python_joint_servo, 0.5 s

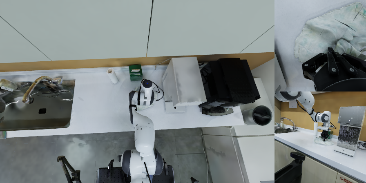R joints -10 53 3 -68 -3 121 -7, 756 -110 23, 1 -2 -100, 0 100 -2, 0. Camera 452 -28 1140, 30 -1 -95, -3 -100 0
arm.servo_j([-0.178, 0.919, 0.055, -1.179, -0.048, 2.115, -0.128])
arm.gripper.move(0.000)

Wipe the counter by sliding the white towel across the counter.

arm.servo_j([-0.217, 1.001, 0.061, -1.051, -0.036, 2.053, -0.195])
